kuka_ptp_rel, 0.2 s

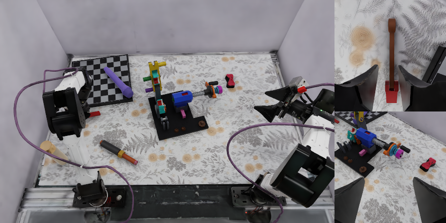R joints -37 74 51 -28 -84 -50, 301 -320 235, 64 77 -8, 77 -64 0, 79. L joints 10 123 93 -74 -34 -113, 344 438 45, -30 50 -81, 87 50 -1, 35. Camera -181 24 963, 51 2 -86, 0 -100 -2

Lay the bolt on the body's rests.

R: GRIP(79.7)
L: PTP_REL {A1 -0.06, A2 0.12, A3 0.23, A4 -0.14, A5 0.01, A6 -0.06}
L: GRIP(33.5)
